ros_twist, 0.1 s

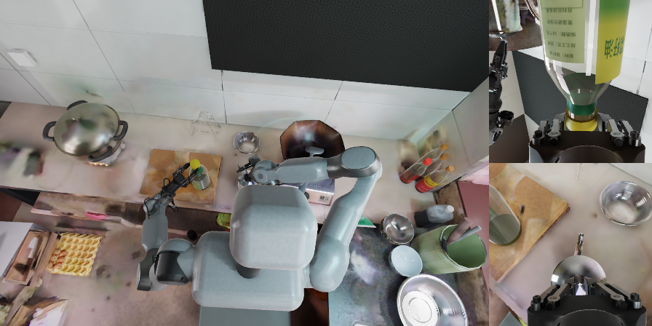R 468 16 161, 35 25 -90, 59 -81 0, 17. L 481 274 229, 63 -68 37, 74 67 0, 47. Camera -96 8 1368, 47 2 -88, 5 -100 0

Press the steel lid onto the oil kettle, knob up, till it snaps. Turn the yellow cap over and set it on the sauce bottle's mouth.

right_twist: {linear: {x: -0.009, y: -0.002, z: -0.014}, angular: {x: -0.05, y: 0.07, z: -0.02}}
right_gripper: {position: 0.000}
left_twist: {linear: {x: -0.001, y: 0.000, z: -0.015}, angular: {x: 0.00, y: 0.00, z: 0.00}}
left_gripper: {position: 0.003}
